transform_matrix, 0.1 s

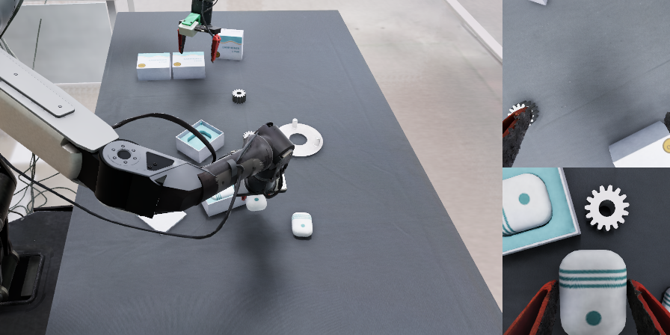R 495 -279 72, -3 32 -95, 100 5 -2, 45. L 397 209 150, -17 -29 -94, -85 52 0, 99. Camera 369 -921 820, 12 70 -71, 99 -14 4
right matrix: -0.043 0.998 -0.034 0.495 0.945 0.052 0.324 -0.279 0.325 -0.018 -0.945 0.072; gripper: 0.045
left matrix: -0.490 -0.854 -0.174 0.397 -0.803 0.520 -0.290 0.209 0.338 -0.002 -0.941 0.150; gripper: 0.099

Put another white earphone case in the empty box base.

right matrix: 0.025 0.999 -0.025 0.471 0.966 -0.018 0.260 -0.225 0.259 -0.031 -0.965 0.089; gripper: 0.039
left matrix: -0.490 -0.854 -0.174 0.397 -0.804 0.520 -0.290 0.209 0.338 -0.002 -0.941 0.151; gripper: 0.100
